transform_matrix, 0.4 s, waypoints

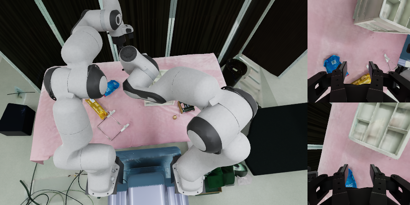R 465 54 300, 38 0 -93, -86 -38 -35, 41. L 589 134 291, -35 -9 -93, -87 -33 35, 42. Camera -161 -29 1145, 47 -2 -88, -2 -100 1
right matrix: 0.354 -0.856 0.376 0.465 -0.923 -0.384 -0.003 0.054 0.147 -0.346 -0.927 0.300; gripper: 0.041
left matrix: 0.342 -0.874 -0.345 0.589 -0.939 -0.332 -0.089 0.134 -0.036 0.355 -0.934 0.291; gripper: 0.042

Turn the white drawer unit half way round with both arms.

right matrix: 0.106 -0.903 0.416 0.422 -0.968 -0.189 -0.163 -0.089 0.225 -0.386 -0.895 0.290
left matrix: 0.112 -0.919 -0.378 0.564 -0.992 -0.128 0.017 -0.025 -0.064 0.373 -0.926 0.276
